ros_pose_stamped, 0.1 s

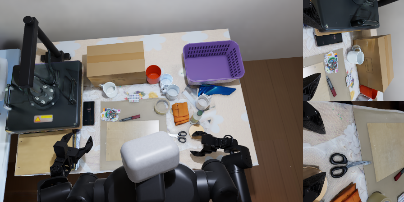R 183 -244 42, 14 61 -78, 97 -23 0, 83. L 266 335 215, 78 -22 -59, -26 -97 1, 92. Camera 77 -13 1296, 29 -2 -96, -9 -100 -1
right_pose: {position: {x: 0.1831, y: -0.2435, z: 0.0419}, orientation: {x: -0.741, y: -0.585, z: -0.260, w: 0.206}}
right_gripper: {position: 0.0825}
left_pose: {position: {x: 0.2659, y: 0.3352, z: 0.2149}, orientation: {x: 0.885, y: -0.115, z: 0.447, w: 0.064}}
left_gripper: {position: 0.0924}

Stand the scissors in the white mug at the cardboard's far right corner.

right_pose: {position: {x: 0.1959, y: -0.2340, z: 0.0397}, orientation: {x: -0.734, y: -0.586, z: -0.269, w: 0.213}}
right_gripper: {position: 0.0815}
